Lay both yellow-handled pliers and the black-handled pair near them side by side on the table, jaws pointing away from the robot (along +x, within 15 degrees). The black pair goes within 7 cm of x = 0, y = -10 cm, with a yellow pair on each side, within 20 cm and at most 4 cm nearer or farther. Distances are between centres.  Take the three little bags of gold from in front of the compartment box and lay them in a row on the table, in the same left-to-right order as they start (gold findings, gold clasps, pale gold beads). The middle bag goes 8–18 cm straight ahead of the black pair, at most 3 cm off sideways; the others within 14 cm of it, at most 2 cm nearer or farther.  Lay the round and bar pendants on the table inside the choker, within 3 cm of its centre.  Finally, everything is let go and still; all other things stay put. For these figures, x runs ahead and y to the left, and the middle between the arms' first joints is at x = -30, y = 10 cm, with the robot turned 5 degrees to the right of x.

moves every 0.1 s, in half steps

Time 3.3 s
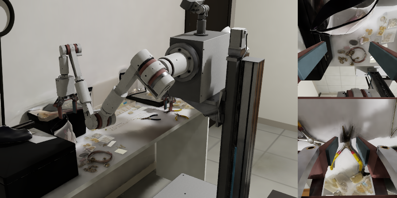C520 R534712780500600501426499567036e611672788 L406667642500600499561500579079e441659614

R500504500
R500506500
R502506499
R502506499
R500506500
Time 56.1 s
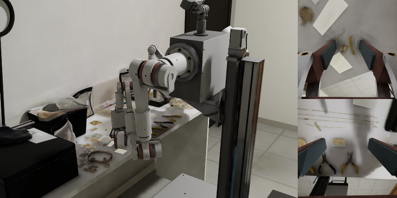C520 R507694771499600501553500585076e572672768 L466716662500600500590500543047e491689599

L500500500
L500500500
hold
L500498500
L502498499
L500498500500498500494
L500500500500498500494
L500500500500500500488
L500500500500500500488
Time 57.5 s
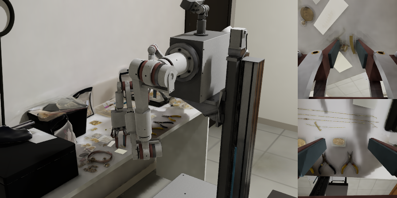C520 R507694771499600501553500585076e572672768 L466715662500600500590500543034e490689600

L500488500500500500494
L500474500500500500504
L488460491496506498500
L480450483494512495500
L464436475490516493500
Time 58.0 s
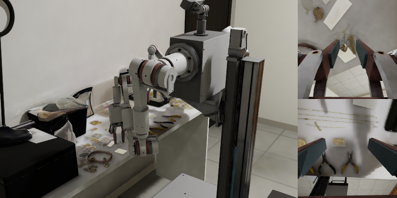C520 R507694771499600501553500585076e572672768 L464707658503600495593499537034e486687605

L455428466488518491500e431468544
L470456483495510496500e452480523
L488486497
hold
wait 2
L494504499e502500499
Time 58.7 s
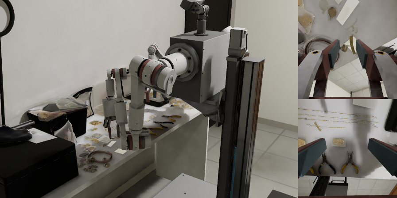C520 R507694771499600501553500585076e572672768 L459699655506599491595497531034e479683609

L481510492503500498500e508504494
L464520482e516508488
L452528469503498498500e522510483
L445534456504498499500e527512480
L444538445e531512477
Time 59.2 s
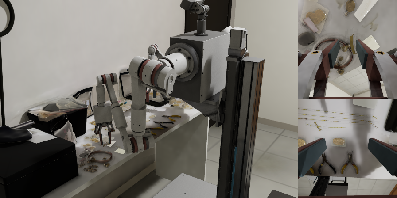C520 R507694771499600501553500585076e572672768 L447706647506600495595495530034e483686606

L452536439e527510480
L464530445e521508485
L478518464e513504490
L492508486e505502496
hold
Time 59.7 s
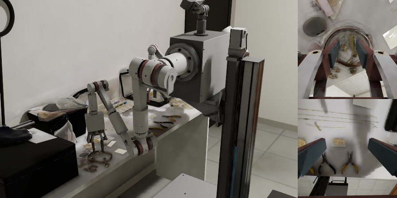C520 R507694771499600501553500585076e572672768 L441711638507600495595495531034e487687603

hold
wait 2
L502508499
L502518499
L502518499
L502516499
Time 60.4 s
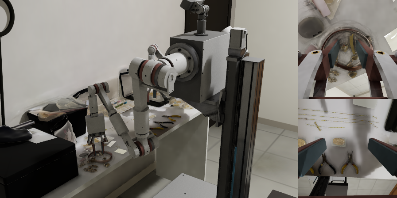C520 R507694771499600501553500585076e572672768 L441714639507600495595495531034e489688602

L500508500498500501514
L499502498498500501508
L500500500500500500505
hold
hold
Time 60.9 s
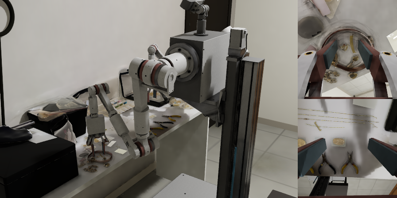C520 R507694771499600501553500585076e572672768 L441714638507600494595495531042e489688601

hold
L500488500
L500474500
L501468514500506500494e474492515
L504466529500510500494e470488520
L506460545500516500488
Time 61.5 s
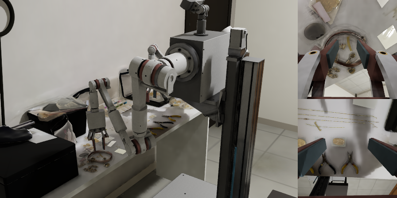C520 R507694771499600501553500585076e572672768 L442708642507600493596495527036e484686605

L510454557500520500491
L506472538501512502494
L501492512
hold
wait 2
L502512523503500500500e510500507
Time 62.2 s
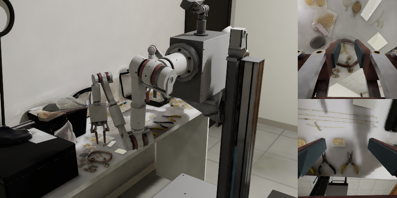C520 R507694771499600501553500585076e572672768 L443703649505600494598496520028e483684611

L509540573508500504500e539502519
L519558606510500507500e560504528
L522546586508502507500e551502522
L515520536e524500509
L505504506
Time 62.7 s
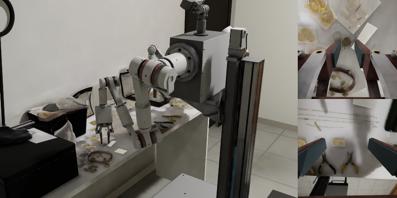C520 R507694771499600501553500585076e572672768 L446712666501600500598499518028e491684615

hold
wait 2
L498500501500500500494
L496500501500502500494
L496502501500504500488e470502480
L496502501500504500488e464504475
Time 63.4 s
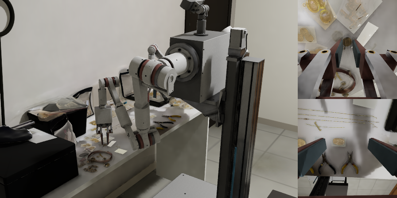C520 R507694771499600501553500585076e572672768 L445713666501600500598499518017e489684613

L492500499498504501489
L496502501500502500492
L498504501500500500494
L500504500500500500495e479502478
L500504500e475502476
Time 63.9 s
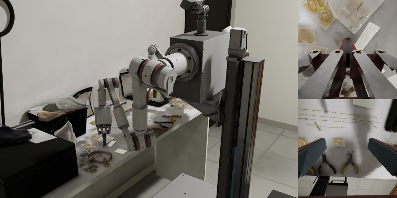C520 R507694771499600501553500585076e572672768 L445714666501600499599499517000e484685610

L498504497
L499504498
L500506500
L500506500e484502485
L500504500e480500483
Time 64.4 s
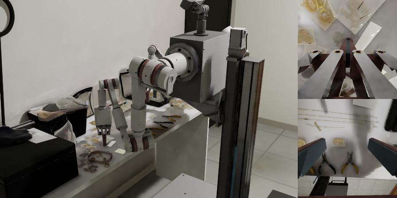C520 R507694771499600501553500585076e572672768 L445715666501600500599499516000e482685607

L500500500
L500500500
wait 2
L498500501
L498502501
L493502500
L487500500
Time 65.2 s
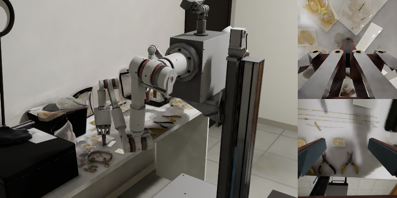C520 R507694771499600501553500585076e572672768 L444715667501600500599499516000e480685607

L487500500e480498490
L490502500e479498488
L490500500
L492500499
L492500499
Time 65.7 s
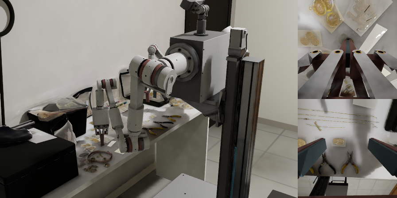C520 R507694771499600501553500585076e572672768 L442715667501600500599499516000e477684605

L492500499
L493502500
L493500500
L496500501
L499496498e490498493
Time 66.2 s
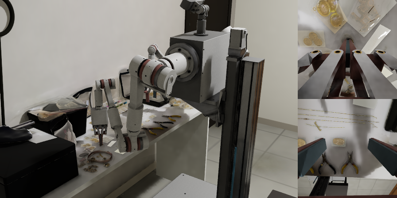C520 R507694771499600501553500585076e572672768 L440715667501600500599499516000e476684606

L500490500e486498495
L499492498500500500533
L500492500501500502533
L503494500501500502525
L503498500500500500507
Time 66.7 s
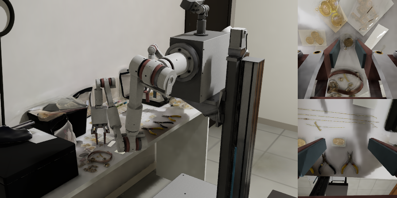C520 R507694771499600501553500585076e572672768 L440713666500600500599500516031e474683605

hold
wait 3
L501504502500504500500
L502508503500508500500
L501512502
L500516500
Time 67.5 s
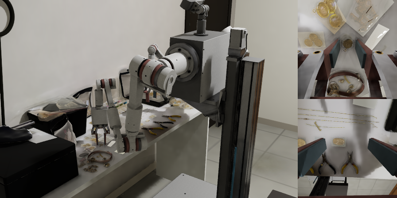C520 R507694771499600501553500585076e572672768 L441715667500600501599500513031e474684604

L500510500500500500494
L500502500500500500494
L500500500500500500488
L500500500500500500488
L500500500500502500488
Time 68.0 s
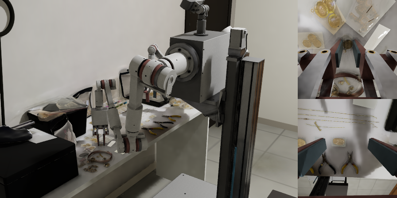C520 R507694771499600501553500585076e572672768 L441715667500600501599500513020e474684604

L500502500500500500489
L500500500500500500494
L500500500500500500494
L500488500500500500494
L499474498500500500504
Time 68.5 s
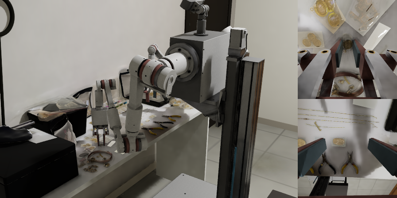C520 R507694771499600501553500585076e572672768 L441714666500600500599500513020e474684604

L499464486500490500500
L500458473500478500500
L499462471500478500500
L500468473500480500500
L500470473500480500500
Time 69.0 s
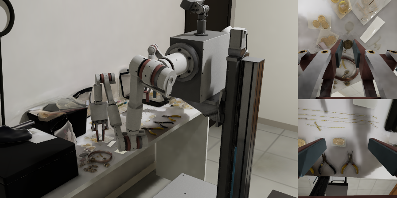C520 R507694771499600501553500585076e572672768 L441705659501600499596500529020e475683607

L500468473502480499500
L500482483502488499500
L499496496
hold
hold
L499500498501496502500e500500500
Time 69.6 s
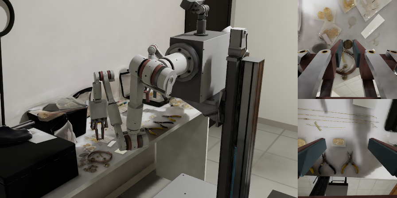C520 R507694771499600501553500585076e572672768 L441701657501600500593499536020e476683608

L496500495500486500500e504502502
L494502492500474500500e509500506
L490502490500460500500e515502506
L490504483499450498500e518502507
L489506478499440498500e523504508
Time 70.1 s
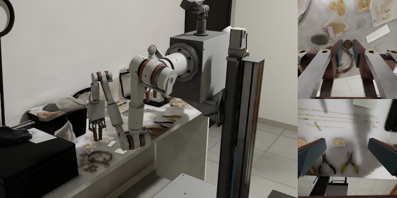C520 R507694771499600501553500585076e572672768 L438702654501600500575499566020e479683610

L490510473499432498500e528504507
L493512468499428498500e530504507
L495514464496424498500e532504509
L499514461495422496500e531502512
L500514460493422498500e531502512
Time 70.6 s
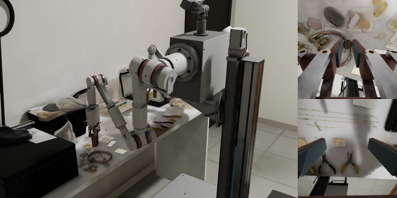C520 R507694771499600501553500585076e572672768 L436705644503600498514502599020e486684612

L503516458493424498500e530502510
L508518457493426498500e532502509
L511516457490430497500e529500509
L513514463490438497500e524500509
L513512468492448499500e522500509
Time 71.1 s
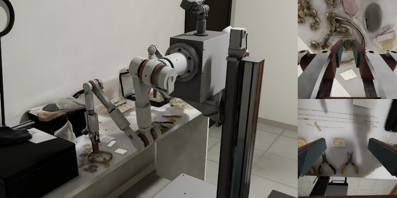C520 R507694771499600501553500585076e572672768 L438709634508599493452510587020e493684614

L511510472493458498500e519500506
L509508478494468499500e514500505
L506506488497482500500e508500501
L502502496499494498500e503500500
hold
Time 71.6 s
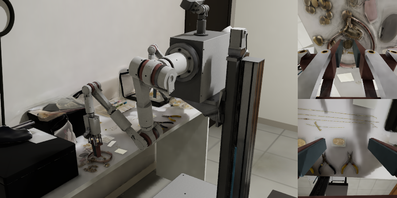C520 R507694771499600501553500585076e572672768 L440711630511599491436514576020e496684615

hold
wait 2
L500508500
L500518500
L502520499
L502516499e493512463
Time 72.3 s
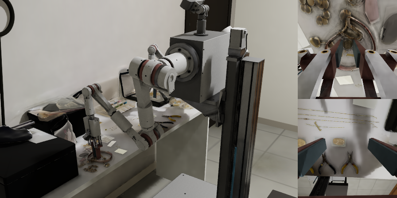C520 R507694771499600501553500585076e572672768 L440714630511599492435513575020e497685614

L502508499500500500514e488512467
L499502496498502501508
L500500500500500500505
hold
hold
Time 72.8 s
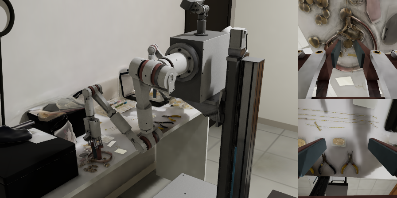C520 R507694771499600501553500585076e572672768 L440714630511599492436514575028e495686611

hold
L500488500
L500474500
L495456504500500500540
L491442504500500500540e450490510
L481436512501500502539e438484514
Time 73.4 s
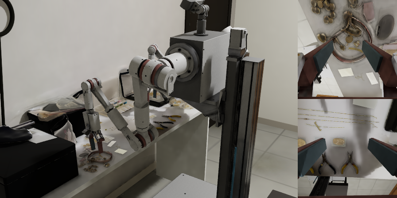C520 R507694771499600501553500585076e572672768 L440705630512599491435514575064e489684614

L472434513500500503520
L470440517501500502508
L470446520
L481470512
L494490505
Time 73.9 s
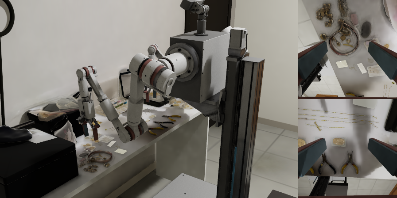C520 R507694771499600501553500585076e572672768 L434692634511599492436513575077e477678620

hold
hold
hold
hold
hold
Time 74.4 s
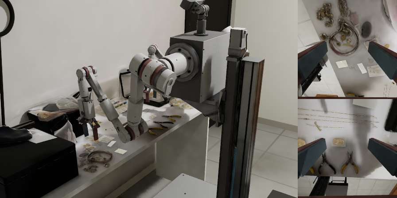C520 R507694771499600501553500585076e572672768 L434692634511599492436513575077e477678620

hold
hold
hold
hold
hold
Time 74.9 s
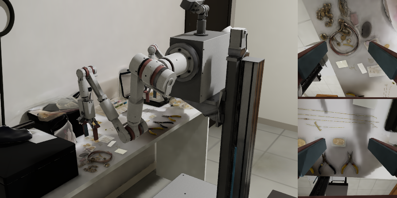C520 R507694771499600501553500585076e572672768 L434692634511599492436513575077e477678620

hold
hold
hold
hold
hold
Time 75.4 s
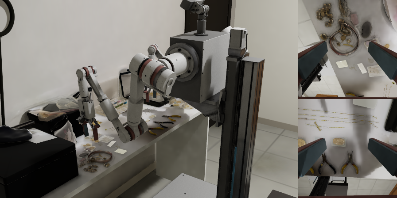C520 R507694771499600501553500585076e572672768 L434692634511599492436513575077e477678620

done
